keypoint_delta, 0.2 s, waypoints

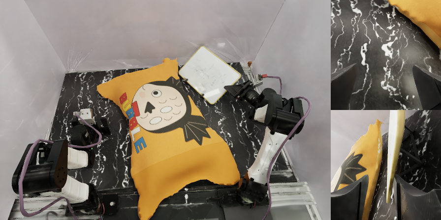R 324 739 620, -60 -2 80, 46 81 37, 41. L -328 789 439, -7 30 95, 99 -7 9, 89. Camera 841, 0 84 55, 100 0 0

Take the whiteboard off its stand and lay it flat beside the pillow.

R495517505509513509499500496 L500500500
